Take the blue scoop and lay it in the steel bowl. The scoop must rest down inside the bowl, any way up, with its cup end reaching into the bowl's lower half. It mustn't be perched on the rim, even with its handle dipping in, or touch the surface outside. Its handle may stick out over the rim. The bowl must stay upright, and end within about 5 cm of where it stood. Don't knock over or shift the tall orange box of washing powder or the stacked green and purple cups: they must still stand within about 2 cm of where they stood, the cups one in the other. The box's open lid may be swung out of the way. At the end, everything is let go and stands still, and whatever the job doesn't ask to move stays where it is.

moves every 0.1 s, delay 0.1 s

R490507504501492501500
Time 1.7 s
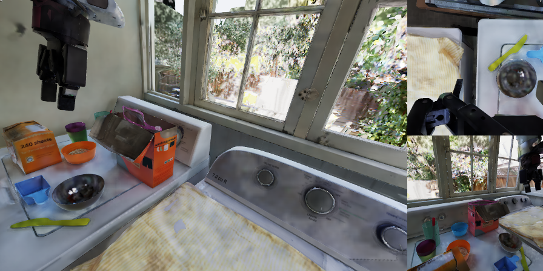C523 R436525326488596476420505559088e371453249

R480514509503485501500
R471520513504479501500
R466524516506476501500
R464525515507474501500
R465526514507474501500
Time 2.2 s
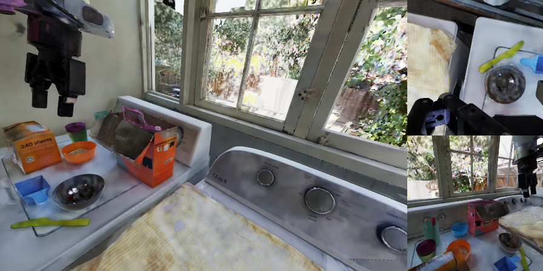C523 R429531330491596475409503542088e372453247

R466526513507474502500
R467527512508474502500
R468528512508474502500
R468529512508474502500
R469530512507474502500
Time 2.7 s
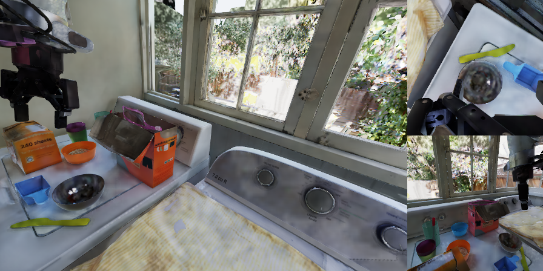C523 R418541335497598479401499511088e373455241

R469531512507474502500
R470532512507474502500
R471532512507473502500
R472533511507473503500
R472533512507474503500
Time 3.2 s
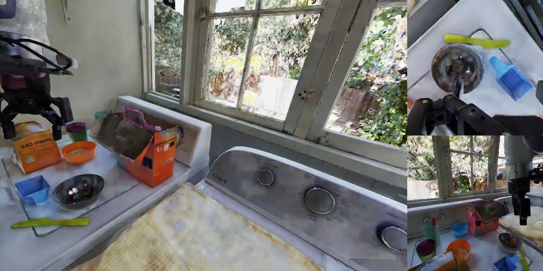C523 R408553340501599484403497478088e376455239

R473534512507474503500
R473535512507474503500
R474536512506474503500
R474537512506474503500
R476535511505475503500
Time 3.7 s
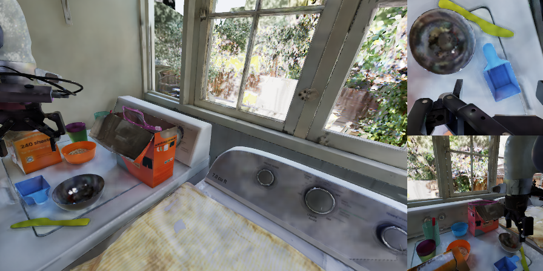C523 R399565344502600492415498447088e381454239

R478532510504478503500
R481527509504481503500
R487518508503487503500
R489514507503490502500
R490512507503491502500
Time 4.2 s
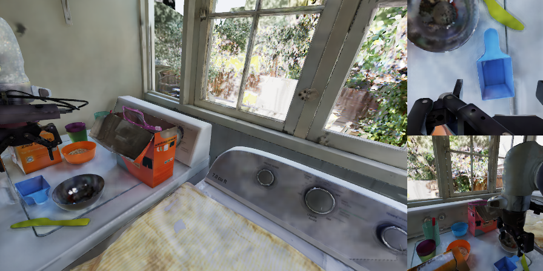C523 R393575346503600496430499428088e385452244

R490512506503491502500
R490511505502492502500
R491511505502493503500
R491510505502493503500
R492510505502493503500
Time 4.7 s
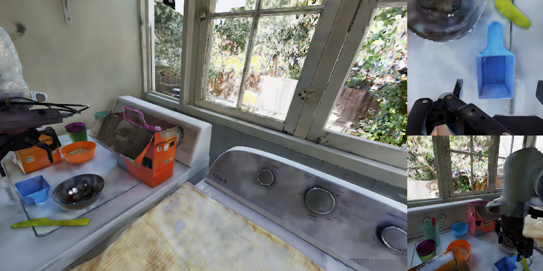C523 R391579347502600498437500422088e386451248

R493508505502495502500
R494506504502497502500
R495503504502498502500
R496501503502498502500
R496501503502499502500
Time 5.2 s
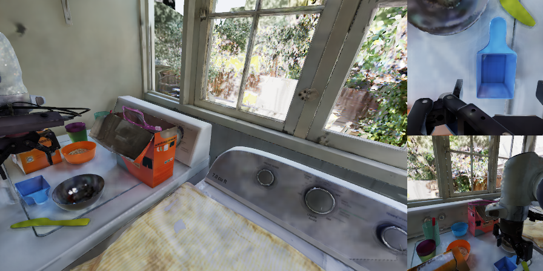C523 R390582348502600499441500419088e386450250

R497500503502499502500
R497500502
R498500501
hold
hold
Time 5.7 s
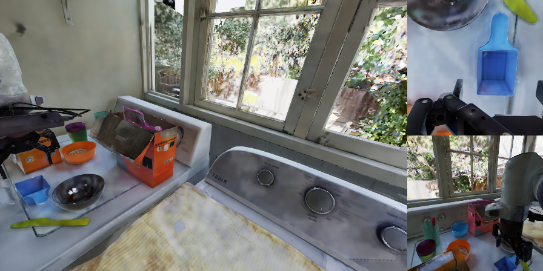C523 R389582349501600500442501419088e387450250

hold
hold
R499512500
R498522500
R498529499
R497530499
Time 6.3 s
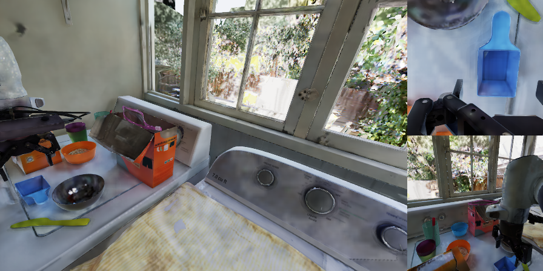C523 R389584349500600502442502418088e387450252

R497527500
R497522501498499500500
R497518501
R497515501
R497513502
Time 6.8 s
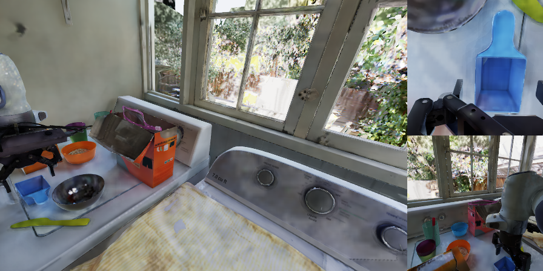C523 R389593348500600501442501418088e388448263

R497512502
R497511502
R497509501
R497507501
R497504501500499499460
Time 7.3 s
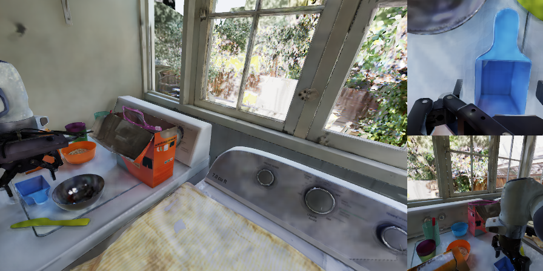C523 R388597348500600500442500418088e388448268

R497502502500499499460
R497501502500499499460
R497501501500500499460
R498501501500500499460
R498501501499500499460
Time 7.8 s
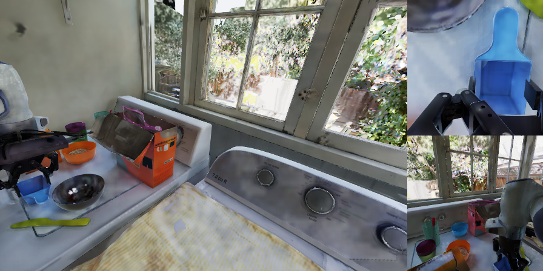C523 R388597348500600501443501418060e388447269

R499501500499500500460
R500501500499501500460
hold
hold
hold
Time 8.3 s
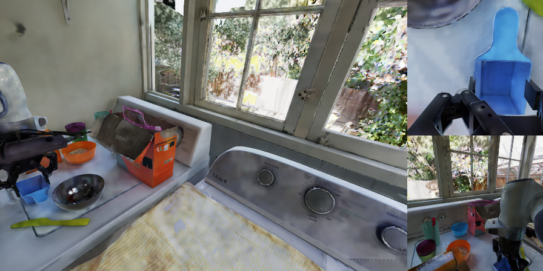C523 R387597348500600501443501418060e388447269

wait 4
R502501499
R501501499
R501501499
R501501498
R501501498
R501501498
R501501498
R501501498
R501501498
R501501498
R499487493
R497473488499500499490
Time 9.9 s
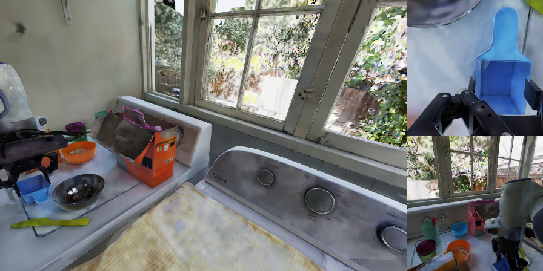C523 R387597349500600501443501418060e388448268

R507454485497500496490
R517437485498500494490
R532439492499500493490
R544448496500499492490
R550461498500499492490
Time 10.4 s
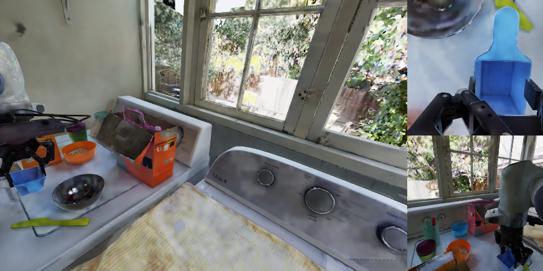C523 R391584346504600494442497419060e386449255

R538475498499499494490
R538482499498498495490
R541485500498498495490
R545485501497497495490
R538487501498497497490
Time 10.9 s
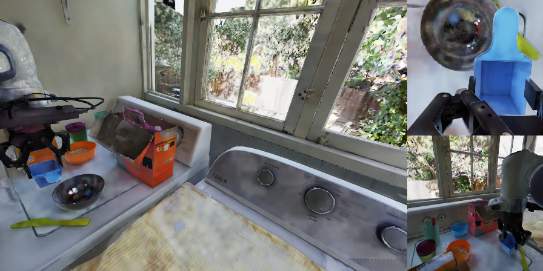C523 R405577345512599492441501419060e383450250

R534490501498497497490
R530492500498498497490
R528493499497498497490
R525494499498498498490
R522494499498497498490
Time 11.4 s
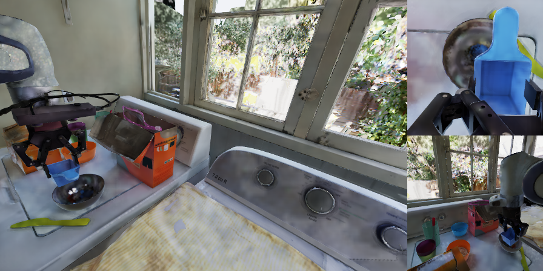C523 R416576346515598490441501419060e383450253

R520494499498497498490
R517494499499497498490
R516493499499497499490
R516493499
R516493499499498499490
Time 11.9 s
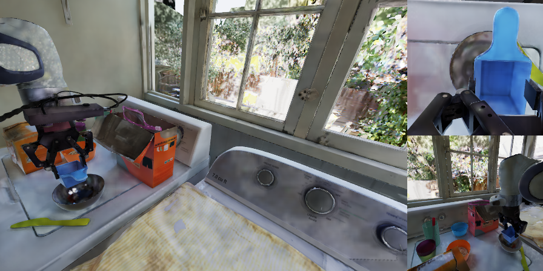C523 R421576345517598488441500419060e383449255

R514493499
R510494499
R508493499500497499490
R506493499500497499490
R506493499500497499490
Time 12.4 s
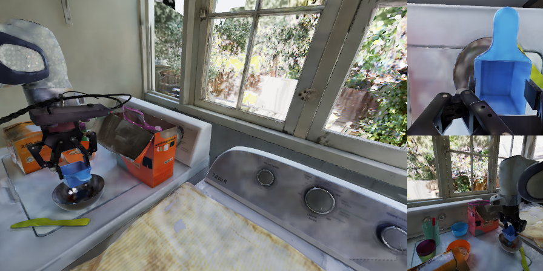C523 R423576345517598487441500419060e384449256

R506493499
R505493499
R502494499
R500496499
R498497499
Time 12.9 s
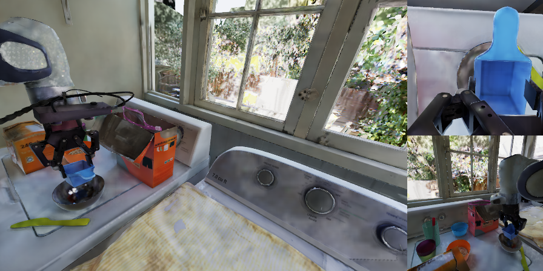C523 R425575345518598487443500418060e384449256

R497499499
R497500499
R497501499
R498502499
R499502498
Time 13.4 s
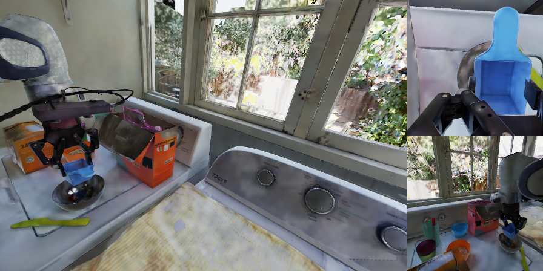C523 R425574345519597488443501418060e384449255

R499502498
hold
hold
hold
hold
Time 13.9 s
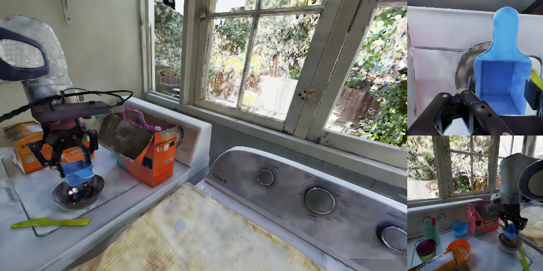C523 R425574345518597487443500418060e384449255

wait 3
R500514500499500497490
R500524499497499495490
R500532500496499494490
R499528502496499495490
R500527504497499497490
R502524505
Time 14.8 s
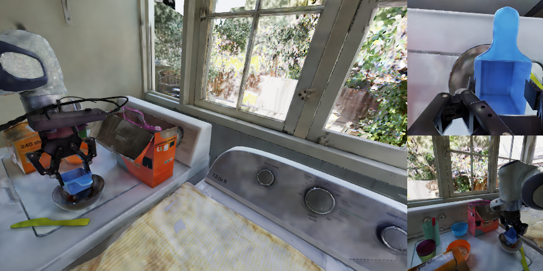C523 R424581343524596485444500417060e385448259

R503522505
R504520504
R504518503
R504516503
R503516503
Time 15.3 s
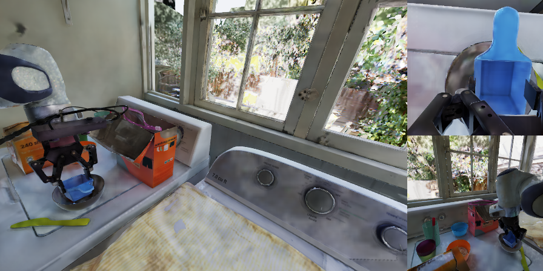C523 R424586343524596484444500417060e387448265

R503516503
R503514503500500499490
R503511503
R503509503
R502507504
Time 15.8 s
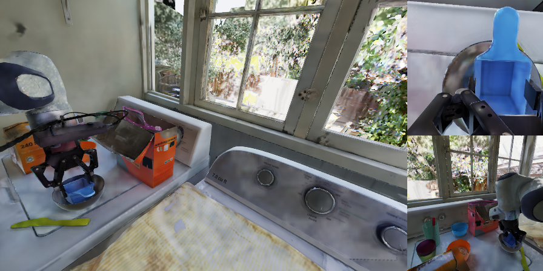C523 R424589343525595483444500417060e388447269

R503506504
R503505504
R503505504
R502505503
R501503502
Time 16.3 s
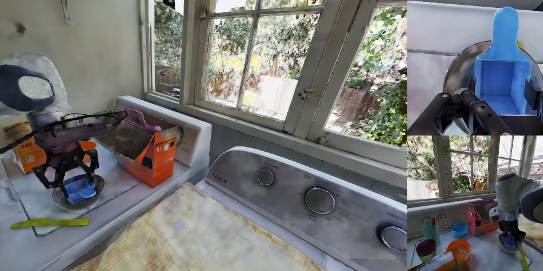C523 R425590343525595484444500417060e388447270

R501502502
R501500502
R501499502
R500498502
hold
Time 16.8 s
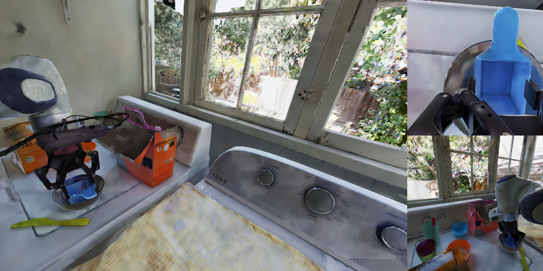C523 R425591344525595484444500417060e388447272

hold
hold
hold
hold
R500500499499500500514
R500500499499500500511
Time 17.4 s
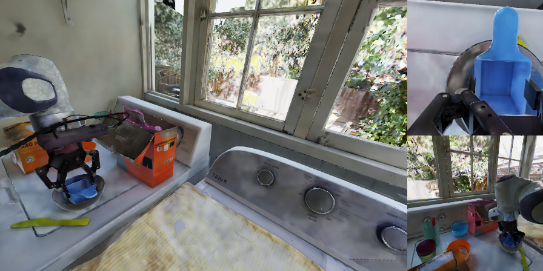C523 R425591344525595484444501417060e388447272

R500500499499500500511
R500499499499500500506
hold
hold
hold
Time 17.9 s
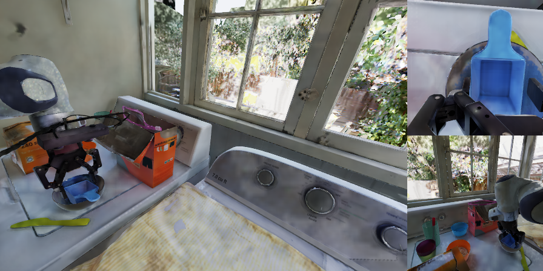C523 R425591344525595484444501417071e388447272

hold
hold
hold
hold
R497488501
R495476502
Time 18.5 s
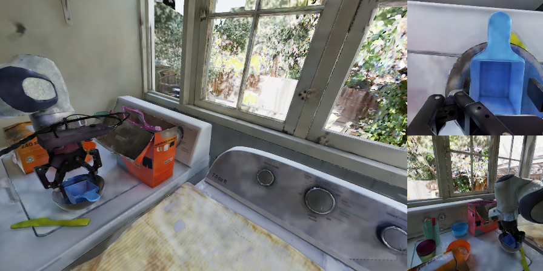C523 R425591344526595483444500417071e388448271

R496460502501500500517
R497448500501499501517
R499441498502499501515
R500439496503499501505
R499456495503499502500
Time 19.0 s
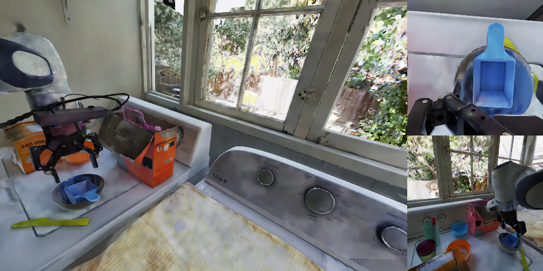C523 R425577345527594481444499417088e384448263

R498474495503500502500
R497490495502500503500
R496499496501500503500
R496502496501500504500
R496502497501500504500
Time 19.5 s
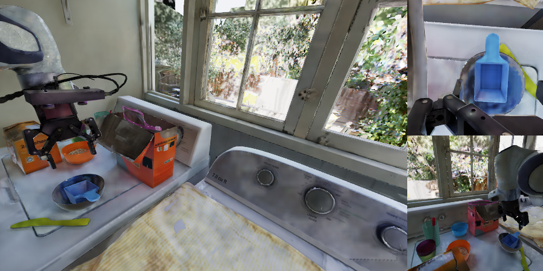C523 R426568345528594482444501417088e381450254

R497501497
R498501497
R498500498
hold
hold
